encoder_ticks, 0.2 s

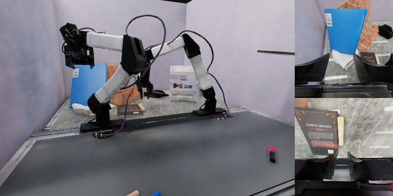R joints 64 114 93 -63 15 65, 179 46 91, 29 0 -96, -2 -100 0, 39. L joints 48 42 51 -37 49 22, 229 390 281, 95 -7 -30, -7 -100 0, 86. Camera -677 316 307, 92 -31 -24, -32 -95 0
2777,3345,3108,1336,2222,2786,39,2591,2529,2631,1629,2601,2295,86

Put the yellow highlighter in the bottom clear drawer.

2779,3336,3101,1345,2277,2803,40,2591,2529,2631,1629,2601,2295,87
